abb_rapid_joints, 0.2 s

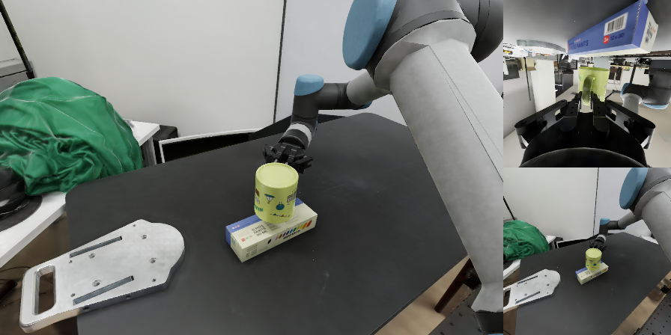R joints -204 -28 61 -31 -60 -5, 549 36 136, -59 81 2, -81 -59 -7, 16. Camera 144 380 475, 70 -47 -54, -53 -85 4
MoveAbsJ [-204.0,-28.4,61.2,-31.3,-60.3,-4.7], vmax, fine, tool0;
g_MoveTo 15.9;

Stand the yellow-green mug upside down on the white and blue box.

MoveAbsJ [-204.1,-27.1,60.4,-31.7,-60.4,-4.8], vmax, fine, tool0;
g_MoveTo 0.0;
